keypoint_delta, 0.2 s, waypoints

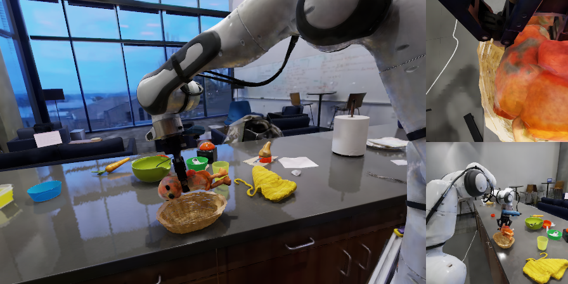R -103 298 591, 22 95 -23, -18 27 94, 36. Camera 424, -1 26 97, 100 6 0

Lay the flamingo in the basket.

R506512474503510542514490474
